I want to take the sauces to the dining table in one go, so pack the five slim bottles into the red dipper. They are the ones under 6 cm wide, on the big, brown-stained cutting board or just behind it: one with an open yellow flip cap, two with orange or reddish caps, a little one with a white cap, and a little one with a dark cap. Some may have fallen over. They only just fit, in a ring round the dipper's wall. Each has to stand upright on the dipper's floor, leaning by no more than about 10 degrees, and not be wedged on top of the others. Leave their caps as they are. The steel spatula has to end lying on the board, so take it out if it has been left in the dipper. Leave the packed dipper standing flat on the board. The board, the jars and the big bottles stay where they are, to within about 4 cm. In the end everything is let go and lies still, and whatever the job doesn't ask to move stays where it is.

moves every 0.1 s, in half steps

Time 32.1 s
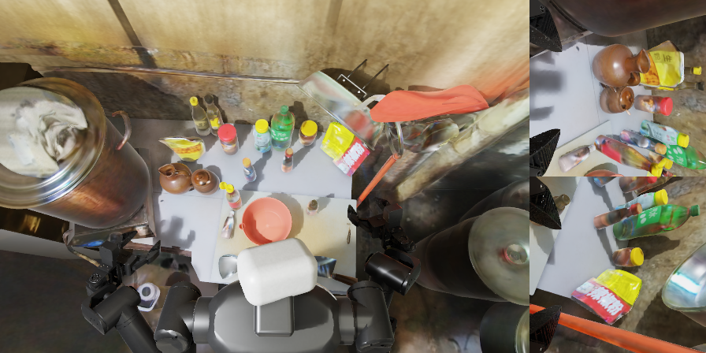C570 R585786331476557578596503527092e574777213 L393790303532559574593495464093e428768195

R474506500498488498495
R450512498498476498495
R404528495496462498488
R376542494494454496490e547484490
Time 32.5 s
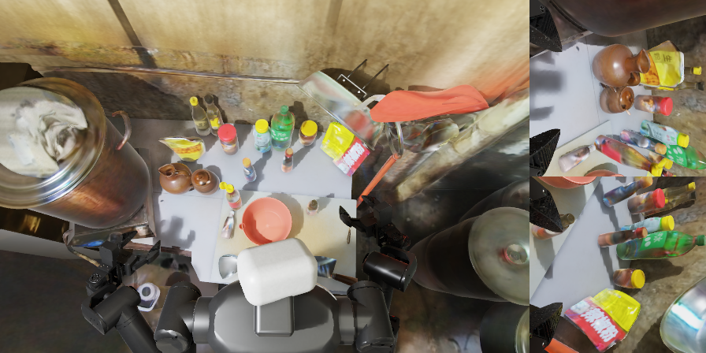C570 R572789331463559572589501545085e578776212 L393790303532559574593495464093e428768195

R364552493492452495486e558484503
R376558490490456493490
R412554497492468495491
R447544506496480496495
